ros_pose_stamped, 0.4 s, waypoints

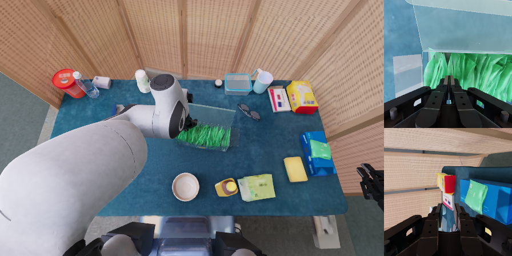R 395 -622 205, 90 11 -43, -43 -5 -90, 20. L 522 41 116, 0 -17 -98, -3 -98 17, 1. Camera 242 -10 829, 37 3 -93, 10 -99 1
right_pose: {position: {x: 0.3950, y: -0.6222, z: 0.2050}, orientation: {x: -0.632, y: 0.562, z: -0.353, w: 0.399}}
right_gripper: {position: 0.0197}
left_pose: {position: {x: 0.5220, y: 0.0405, z: 0.1162}, orientation: {x: 0.996, y: -0.016, z: -0.001, w: 0.087}}
left_gripper: {position: 0.0014}

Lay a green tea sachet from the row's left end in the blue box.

right_pose: {position: {x: 0.3952, y: -0.6223, z: 0.2053}, orientation: {x: -0.635, y: 0.562, z: -0.352, w: 0.397}}
right_gripper: {position: 0.0200}
left_pose: {position: {x: 0.5211, y: 0.0404, z: 0.1072}, orientation: {x: 0.996, y: -0.018, z: -0.006, w: 0.087}}
left_gripper: {position: 0.0000}
